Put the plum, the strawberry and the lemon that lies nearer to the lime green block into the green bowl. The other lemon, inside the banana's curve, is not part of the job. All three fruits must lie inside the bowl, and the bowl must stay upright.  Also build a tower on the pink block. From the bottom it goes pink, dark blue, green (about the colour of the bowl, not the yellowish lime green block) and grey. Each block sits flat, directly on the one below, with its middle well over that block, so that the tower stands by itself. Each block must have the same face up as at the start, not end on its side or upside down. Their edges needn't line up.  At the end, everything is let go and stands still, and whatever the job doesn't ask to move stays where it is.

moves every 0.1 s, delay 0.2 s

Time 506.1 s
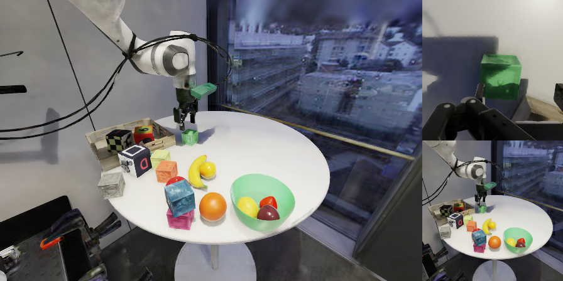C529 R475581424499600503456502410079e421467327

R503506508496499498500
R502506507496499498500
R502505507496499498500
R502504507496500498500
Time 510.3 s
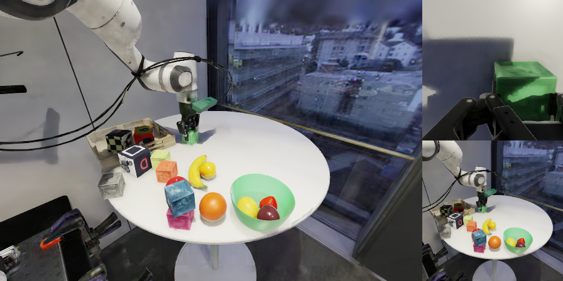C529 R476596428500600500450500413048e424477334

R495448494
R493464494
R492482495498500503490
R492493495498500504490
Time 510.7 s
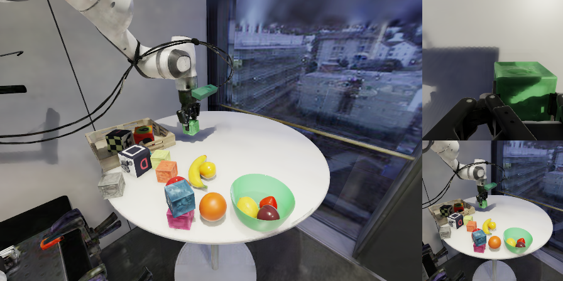C529 R478583429503600501451502413048e422472331

R492497495498500504490
R493496497499500504490
R496495499
R499495500
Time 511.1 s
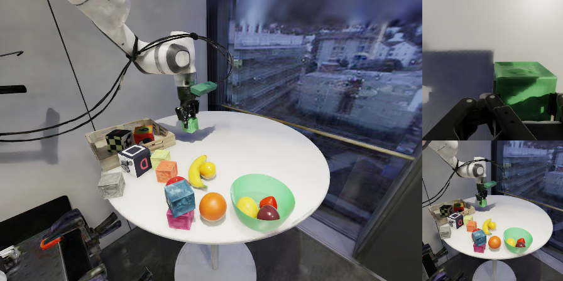C529 R476581428502600499451500413048e421471331

R501495501
R502496501
R501498502
R501500502
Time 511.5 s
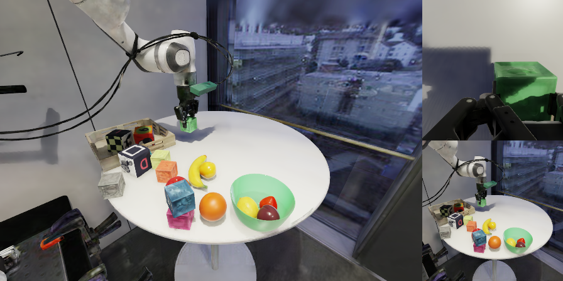C529 R476579427500600499450499414048e421470330

hold
hold
hold
hold
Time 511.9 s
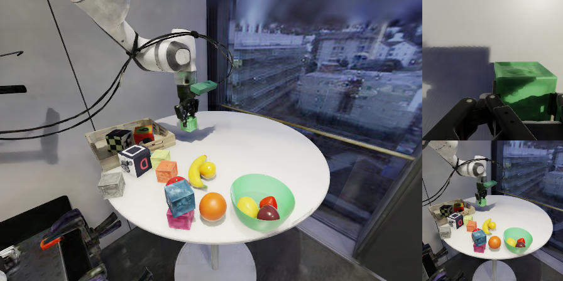C529 R476579427499600499450499413048e421470330

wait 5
R501492493
R502483485
R502479471
R502476459
R499479448
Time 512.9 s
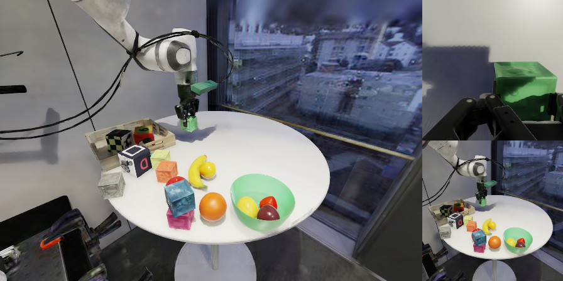C529 R477578427499600499451499413048e421469329

R496482442
R494486440
R493489440
R494491441
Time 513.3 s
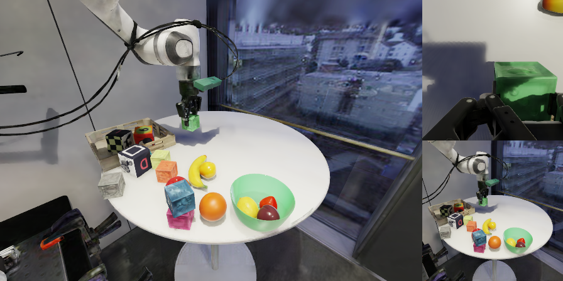C529 R479573413498600498451497413048e419463322

R494492442502500497490
R495492442502500497490
R495491442502500497490
R496491442502500497490
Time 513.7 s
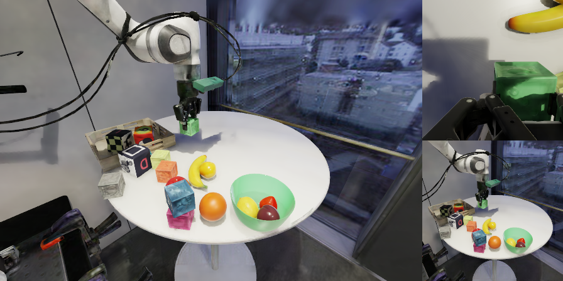C529 R480571401497600498451497413048e415457314

R497491442502500497490
R497491442502501497490
R497492443502501497490
R497492443502501497490
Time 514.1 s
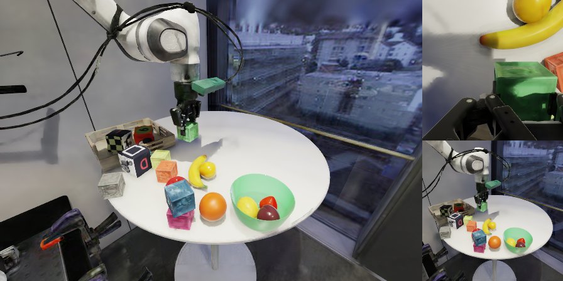C529 R480569386497600498451496413048e410451307

R498492444502500496490
R498492444502500496490
R497492444502500496490
R497492444503501497490
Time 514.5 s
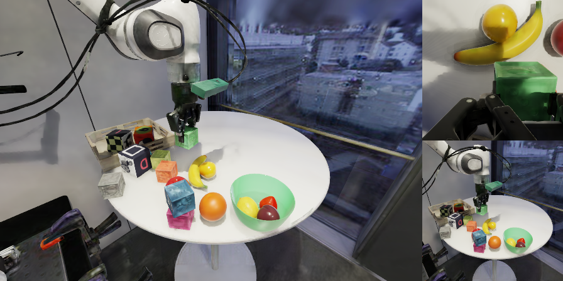C529 R481567370497600497451496413048e404447300

R497492444503501497490
R498492445502501497490
R498493445502500496490
R497493446502500496490
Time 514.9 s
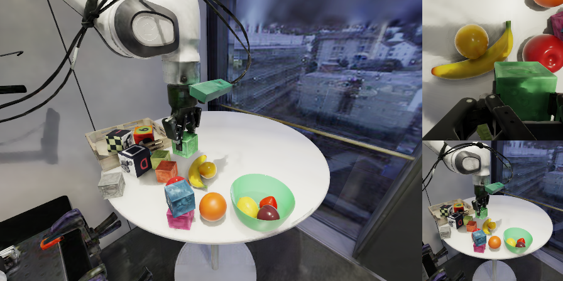C529 R482565357496600498451496413048e399445295

R496494446502500496490
R496494447502501496490
R496495451502501497490
R496497461502500497490
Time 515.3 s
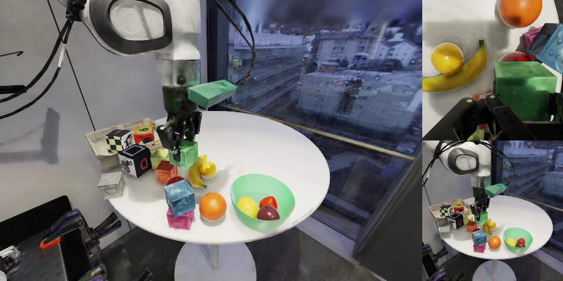C529 R483564342497600498451497413048e393443289

R496501467502500497490
R496505472501500497490
R496507475501500497490
R497507478501500496490
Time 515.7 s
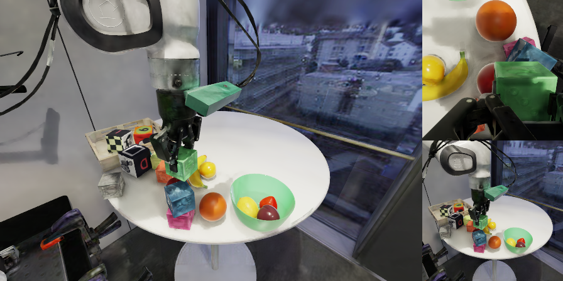C529 R483563331497600499451497413048e390442286

R497508483501500496490
R497509488501500496490
R497510491501500496490
R497511492501500496490
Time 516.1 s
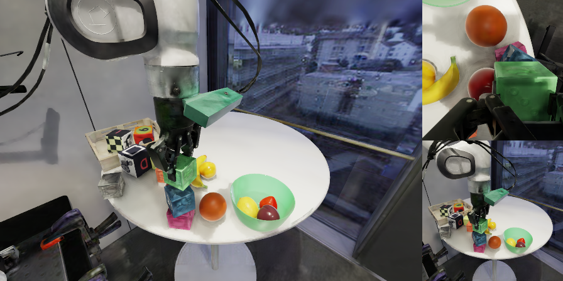C529 R483565327497600499451497413048e389442285

R498512493501500497490
R499511493501501497490
R500509494
R500507494
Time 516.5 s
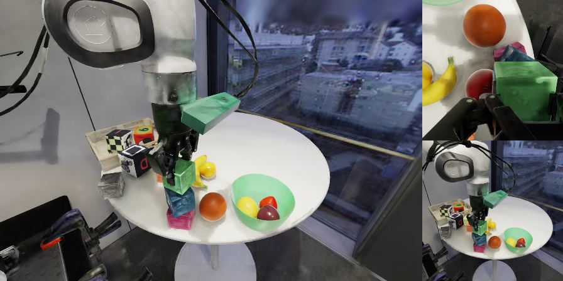C529 R483567326497600499451498413048e389442285

R500506495
R500505495
R500504495
R499502496
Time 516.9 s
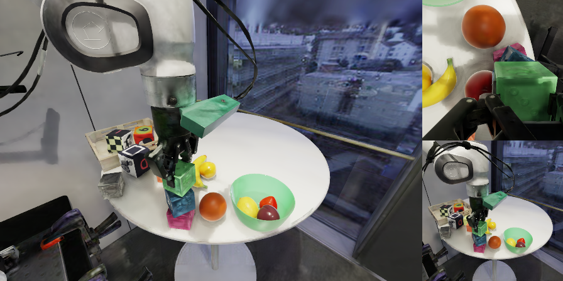C529 R483568326498600500451499413048e389442285

R499500498
hold
R499497500
R499497500
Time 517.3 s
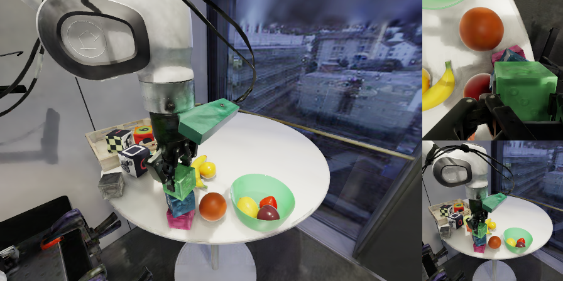C529 R483570325499600500450500413048e389442285

R499498500
R499498499
hold
hold
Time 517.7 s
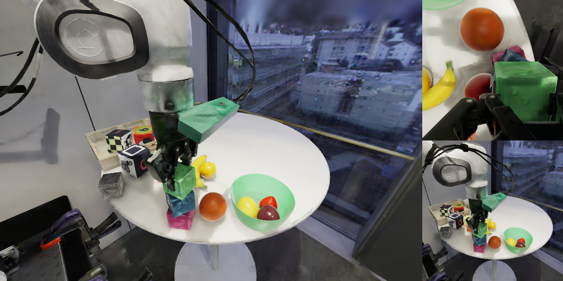C529 R483569325500600501450500413048e389442285

hold
hold
hold
R500503500
R500505500
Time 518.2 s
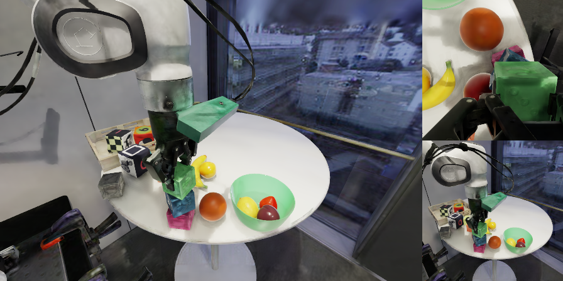C529 R483569325500600500450500413048e388442284

R500505500499500500531
R501504501499500500531
R501503502500500500531
R502502502500500500524
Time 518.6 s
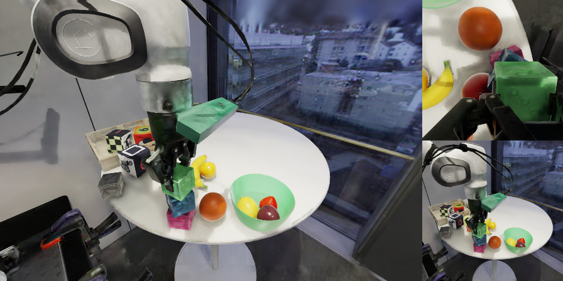C529 R482569324500600500451500413056e388442284

R502490502500500500515
R502478502500500500505
R496462505
R490449506
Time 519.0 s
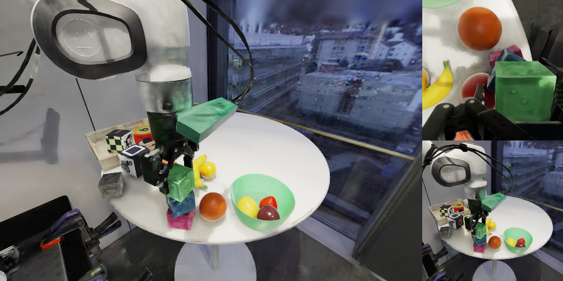C529 R482569324500600500451500413080e387442284

R480457510500506501500
R473470512500512501500
R465491515500517501500
R459507517500520502500
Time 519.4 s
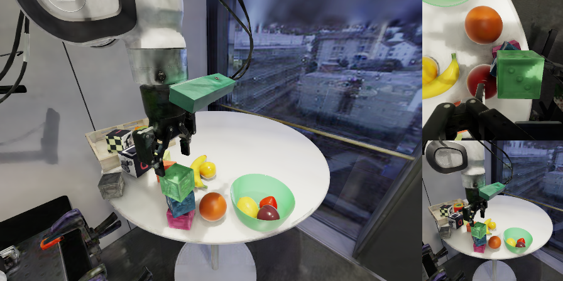C529 R480558326501600500450501414079e381442281

R454516518500520502500
R454519519501520502500
R456520520501520500500
R457519521502521500500
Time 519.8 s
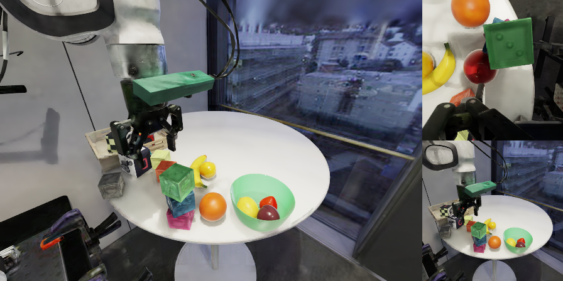C529 R470558330500600498437499423079e374442279

R458519521502521499500
R458519521502521499500
R459519521502520499500
R459519520502520499500
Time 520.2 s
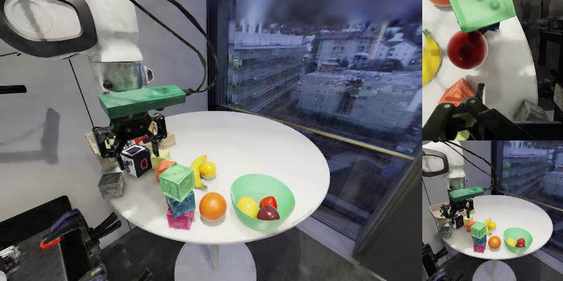C529 R457565335499600498424498435079e369443279

R459519520503520499500
R459519520502520499500
R460518520502521499500
R462518519502522499500
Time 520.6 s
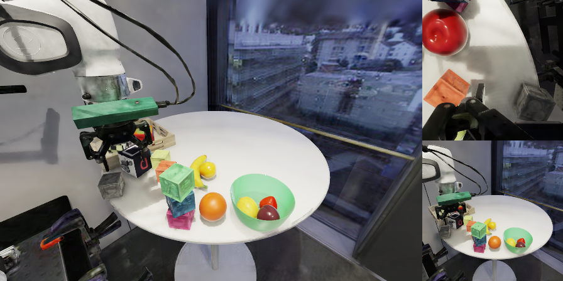C529 R445571341499600498414498449079e366444278

R473512515502517500500
R477512512502516500500
R480511512502516500500
R482511511502514500500
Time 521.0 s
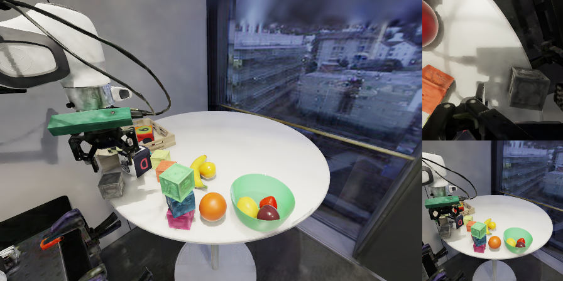C529 R435576345500600498407499464079e364444278

R484512511502510500500
R487513510502507500500
R489513509501505501500
R490513509501504501500
